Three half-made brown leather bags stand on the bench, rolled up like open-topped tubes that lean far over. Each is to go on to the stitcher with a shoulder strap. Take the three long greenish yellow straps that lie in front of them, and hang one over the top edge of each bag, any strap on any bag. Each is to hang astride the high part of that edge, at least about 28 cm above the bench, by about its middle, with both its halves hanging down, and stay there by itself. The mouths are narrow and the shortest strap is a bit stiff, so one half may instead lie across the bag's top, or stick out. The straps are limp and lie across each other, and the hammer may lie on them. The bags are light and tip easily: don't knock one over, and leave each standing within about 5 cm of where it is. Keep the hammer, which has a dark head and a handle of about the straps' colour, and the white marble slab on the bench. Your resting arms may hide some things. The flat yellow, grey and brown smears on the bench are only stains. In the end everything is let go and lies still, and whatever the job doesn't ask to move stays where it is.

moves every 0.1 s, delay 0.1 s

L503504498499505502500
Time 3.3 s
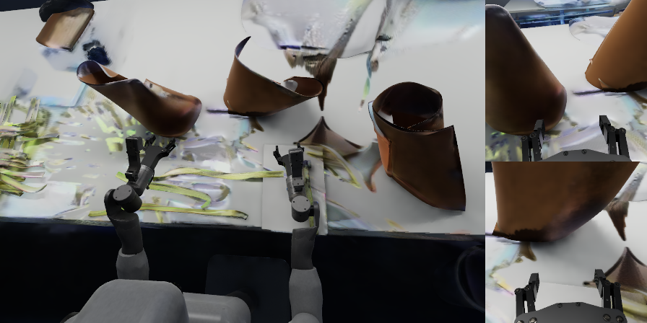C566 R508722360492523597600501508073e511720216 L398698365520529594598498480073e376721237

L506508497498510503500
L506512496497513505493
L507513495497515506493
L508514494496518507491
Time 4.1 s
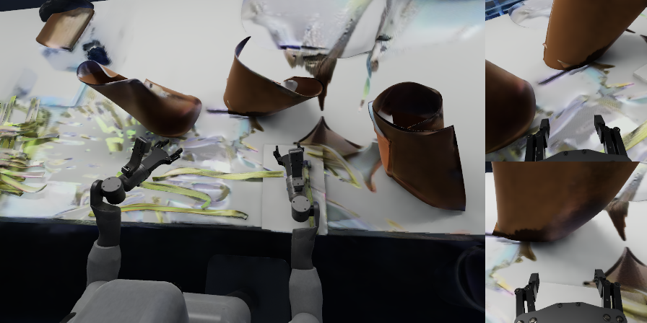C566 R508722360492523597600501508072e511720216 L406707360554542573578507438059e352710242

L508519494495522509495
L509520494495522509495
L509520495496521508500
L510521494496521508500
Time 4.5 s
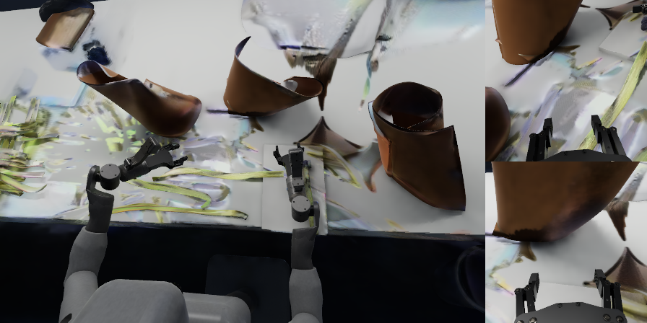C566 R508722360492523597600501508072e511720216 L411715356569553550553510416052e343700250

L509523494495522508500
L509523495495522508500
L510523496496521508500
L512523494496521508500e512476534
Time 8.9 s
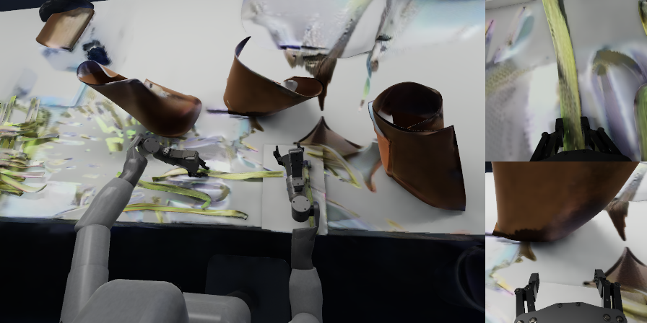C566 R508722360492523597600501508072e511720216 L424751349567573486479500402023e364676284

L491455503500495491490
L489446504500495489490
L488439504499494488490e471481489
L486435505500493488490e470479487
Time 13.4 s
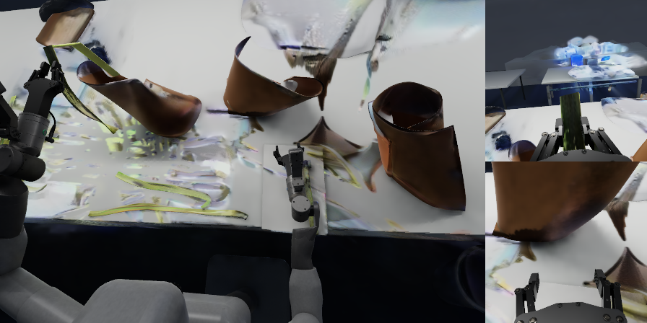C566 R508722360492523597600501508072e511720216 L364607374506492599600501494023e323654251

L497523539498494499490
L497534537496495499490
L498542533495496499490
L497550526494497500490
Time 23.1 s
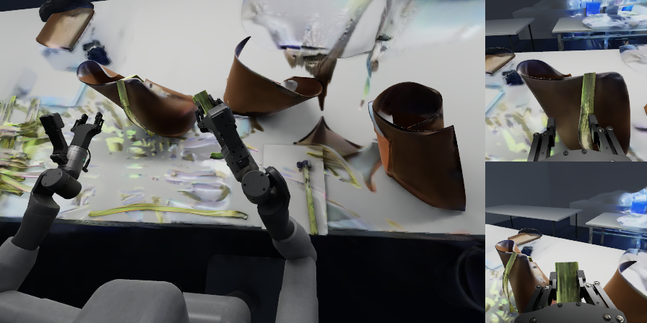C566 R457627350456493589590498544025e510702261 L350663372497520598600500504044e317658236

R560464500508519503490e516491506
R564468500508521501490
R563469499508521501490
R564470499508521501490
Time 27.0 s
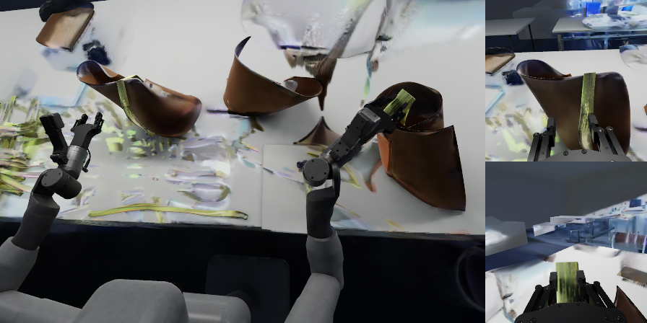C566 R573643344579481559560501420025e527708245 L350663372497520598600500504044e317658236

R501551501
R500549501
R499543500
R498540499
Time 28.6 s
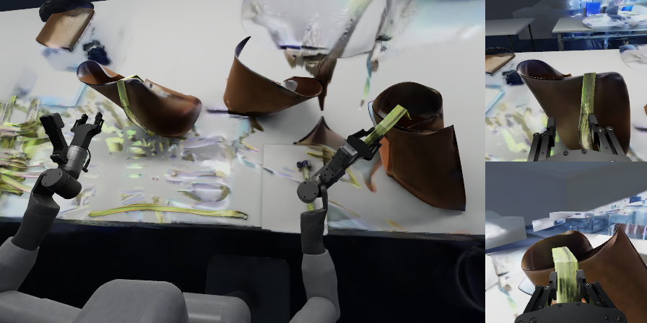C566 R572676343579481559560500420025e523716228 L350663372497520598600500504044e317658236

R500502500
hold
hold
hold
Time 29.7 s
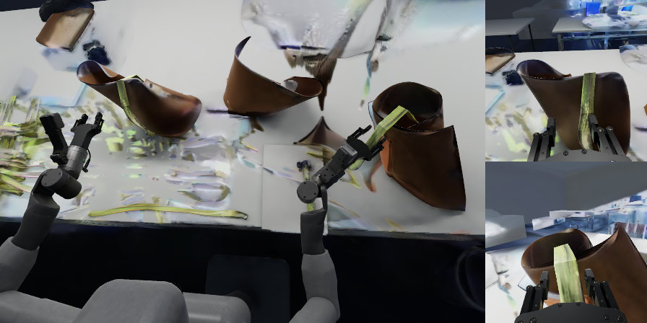C566 R571677343579482559560500420049e523716228 L350663372497520598600500504044e317658236

hold
hold
hold
hold
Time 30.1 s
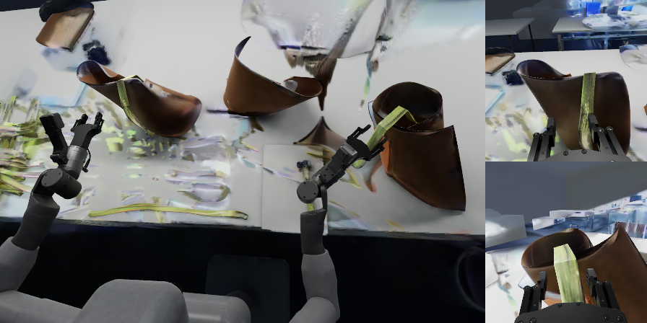C566 R571677343579482559560500420052e523716228 L350663372497520598600500504044e317658236

hold
R492495495499499501500
R484491490
R475490490499496502500
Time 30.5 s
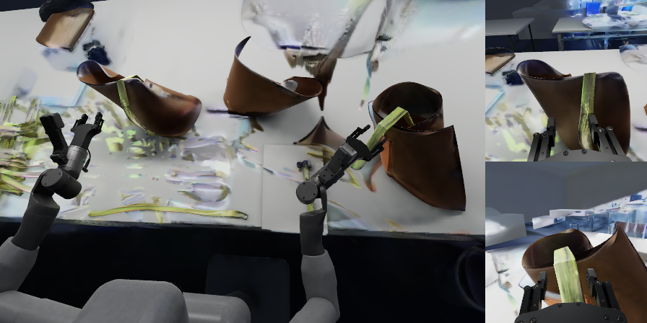C566 R570676341579483559560500420052e523716227 L350663372497520598600500504044e317658236

R470493494498492502500
R464492497498488502500
R459492498498485502500
R454494502498481502500
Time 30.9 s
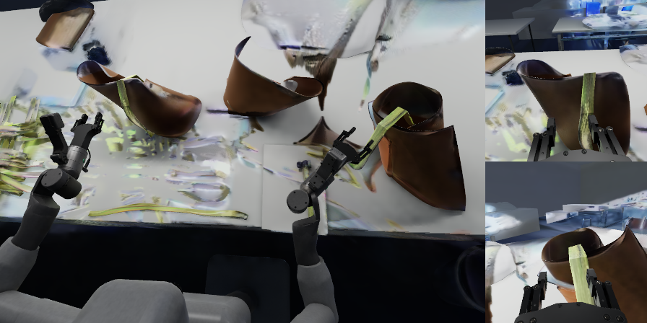C566 R557672339571487569569500428052e522717223 L350663372497520598600500504044e317658236

R452496506497479502500
R449501508496477501500
R446503509496476501500
R445509509495476501500e508498489
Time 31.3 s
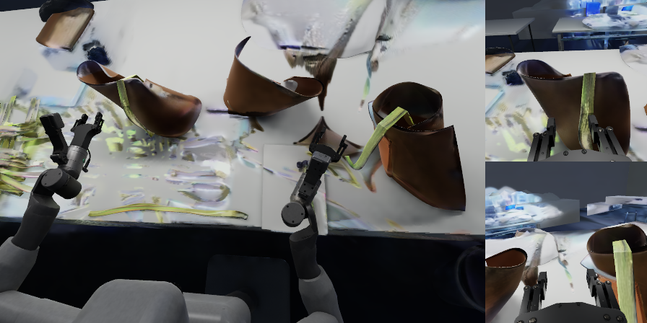C566 R537671343547492588588500453052e525717218 L350663372497520598600500504044e317658236

R443511508495476501500
R442517507494477500500
R440520506493477499500
R438523506492476500495
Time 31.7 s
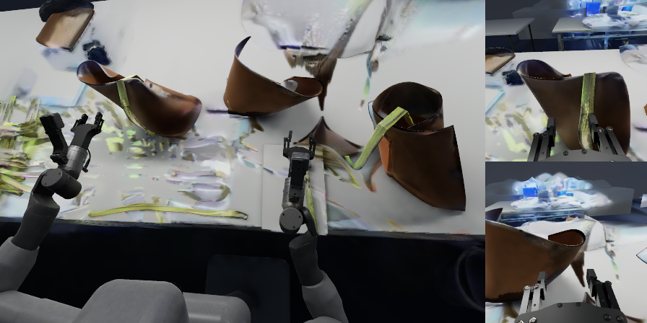C566 R514676346515500599599498485052e529715215 L350663372497520598600500504044e317658236

R438523506492476500495
R439524505492477499495
R439525503492478498500
R440525499492479497500
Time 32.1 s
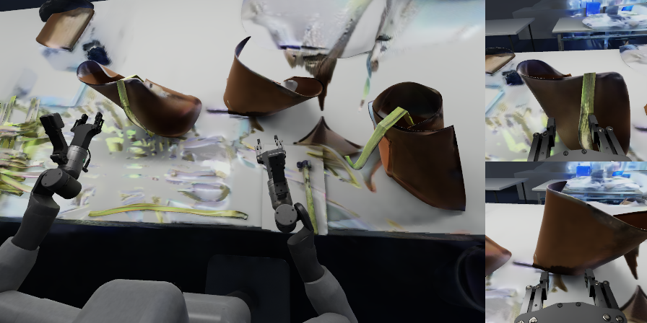C566 R488685348481511597598499520047e533713219 L350663372497520598600500504044e317658236

R440526496492479497500
R441527491493479496500
R442529489493480495500
R442530485493481494500e495498520
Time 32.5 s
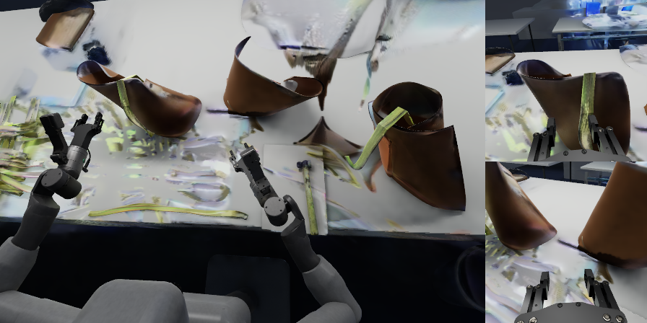C566 R463696346454523586588498548046e534711227 L350663372497520598600500504044e317658236

R441530483493481494500e491498522
R440529480493481495500
R442530481493481494500
R442530479493481493500
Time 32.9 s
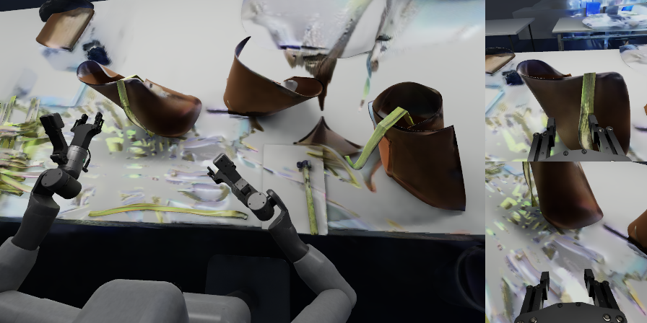C566 R439708338435535567571498570046e532710236 L350663372497520598600500504044e317658236

R444530477494481493500
R445530474495480493500
R446531473495480492500
R448530471496480491500
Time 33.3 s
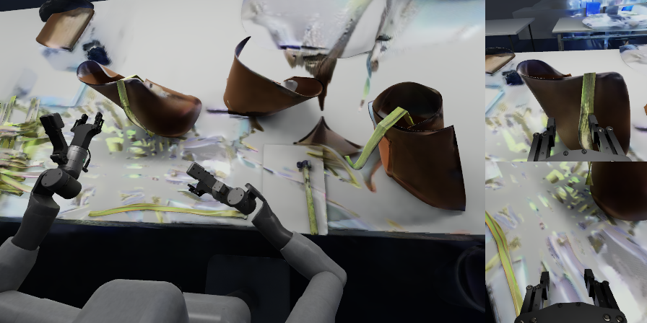C566 R417721328423547544549499587046e526707247 L350663372497520598600500504044e317658236

R450530469496480490500
R458528471497483491500
R464525475498485492500
R469522478498487493500
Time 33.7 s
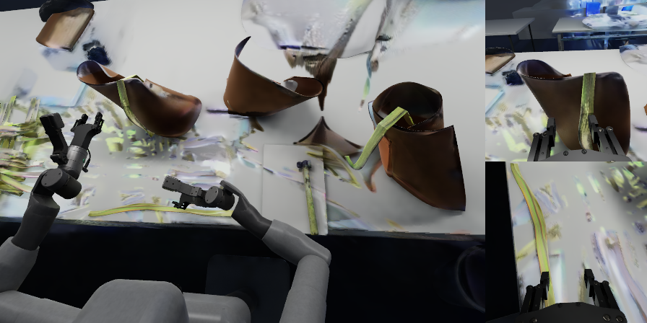C566 R398732316422559520525500597046e517702258 L350663372497520598600500504044e317658236

R471519480499488494500
R483511489499493497500
R495504497
hold
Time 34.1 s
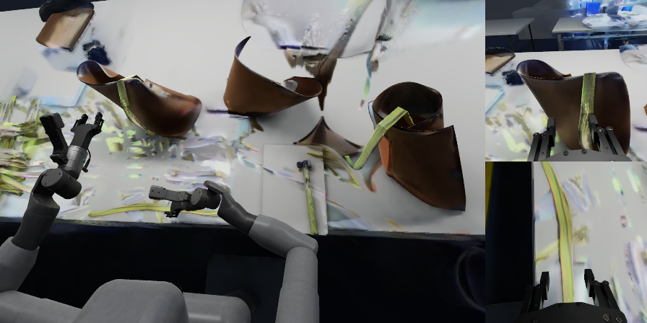C566 R389738310424564509512500599046e509699264 L350663372497520598600500504044e317658236

hold
hold
R497512500
R494524501
R492534499
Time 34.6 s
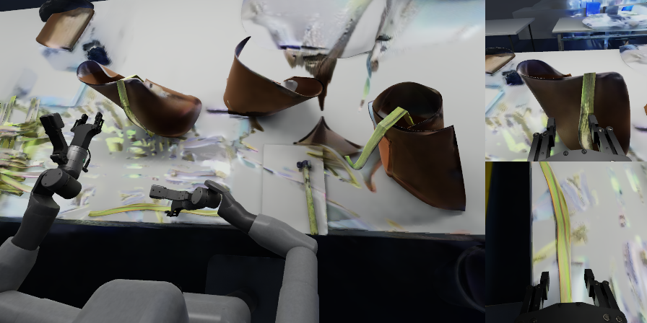C566 R388740311423563509512500599046e508700264 L350663372497520598600500504044e317658236

R492536499
R495530498
R497524498
R498513499500500499460
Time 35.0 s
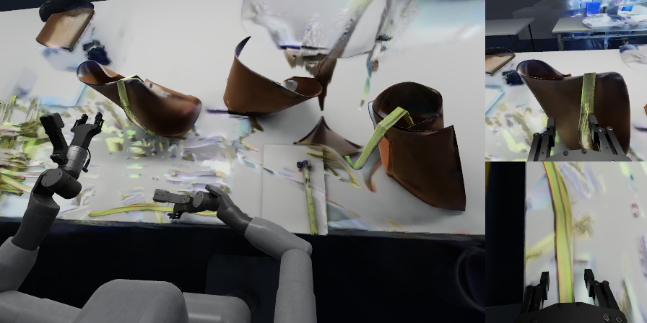C566 R386752311423563509512500599046e505702262 L350663372497520598600500504044e317658236

R500507498500500499460
R503507498500500499465
R503506500500500499480
R503505500500500498482
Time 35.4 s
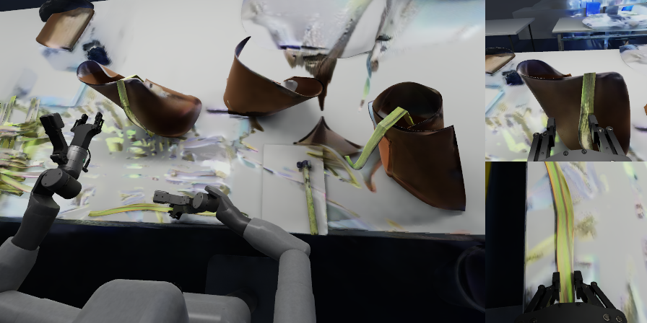C566 R385753310423563509511500599018e504702262 L350663372497520598600500504044e317658236

R503505500500500498482
R503506500500500499482
R503505500
R503505500
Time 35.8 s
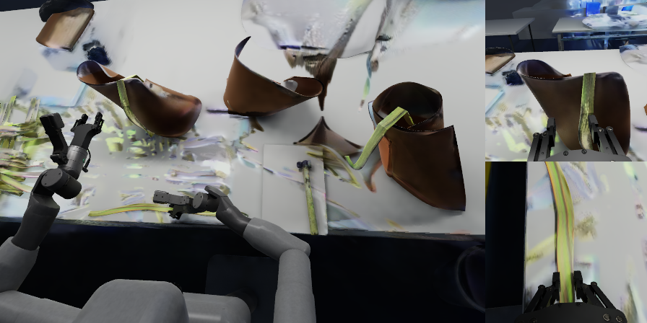C566 R385753310423563509511500599018e504702262 L350663372497520598600500504044e317658236

R503505500
R503505500
R503505500
R503505500
R503505500
R503505500
R506491504500502500490
R509477509500503501490
R509460513501504503490
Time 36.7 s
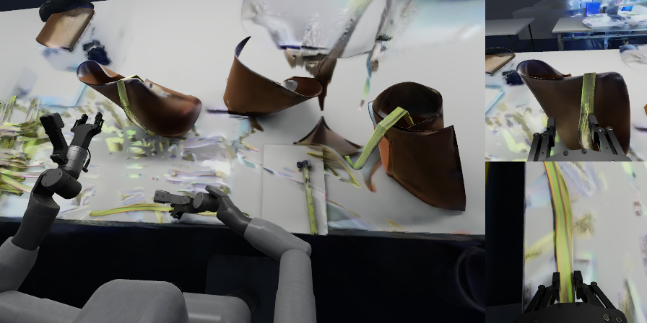C566 R387752311424564510513500599018e505702262 L350663372497520598600500504044e317658236

R507450514501503505490
R509441517502503506490
R511435520502504506490
R511430520502505507490
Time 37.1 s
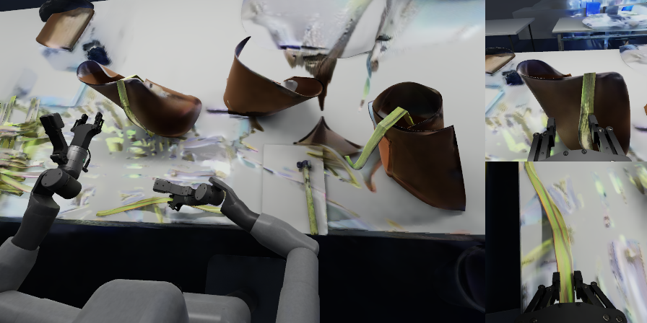C566 R391734317421560514518501598018e510699264 L350663372497520598600500504044e317658236

R511430520502505507490
R514431522503506506490
R516431523504507506490
R518432524504508507490
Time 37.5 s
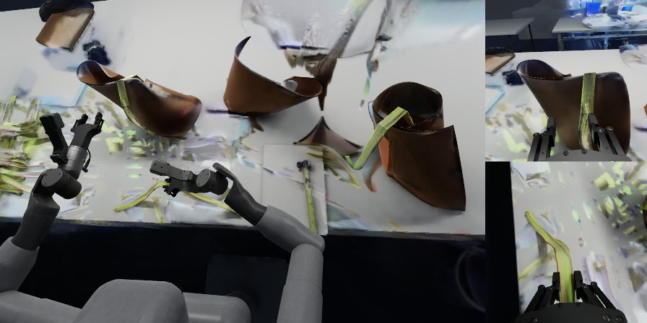C566 R397708325419554522527500596018e514696266 L350663372497520598600500504044e317658236

R520434525504510507490
R523436527505512507490
R524437527505512508490e504491506
R525438527505513508490e502491507
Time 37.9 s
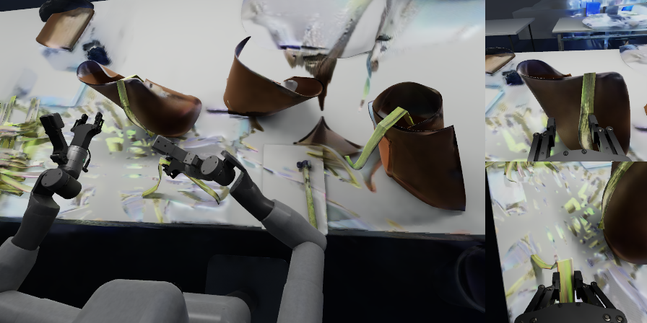C566 R406685336419546537541499591018e514693268 L350663372497520598600500504044e317658236

R529440530506514507490
R528439529506514507490
R527439528506514507490
R527438527506514508490
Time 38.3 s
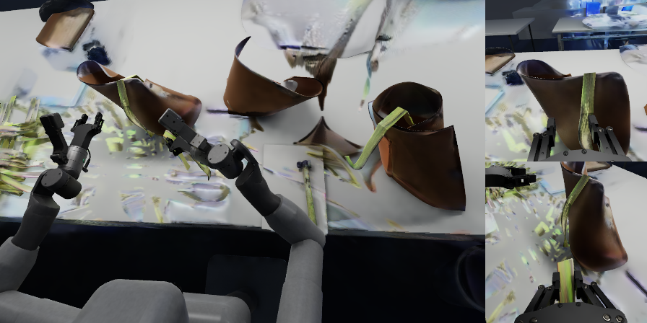C566 R419663349426537556560497580018e513690271 L350663372497520598600500504044e317658236

R527438527506515508490e495482512
R528439527506515507490e498478514
R529439527507514506490
R530439525508514507490
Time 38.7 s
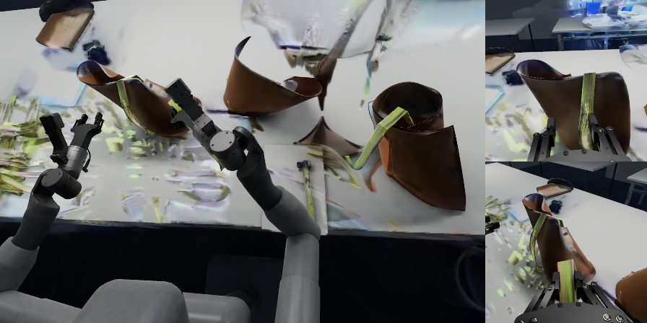C566 R431641360438526574576498565018e510684275 L350663372497520598600500504044e317658236

R530440523509515507490
R531440520510515507490
R532438518512515507490e503477509
R534438516513515507490e511475508
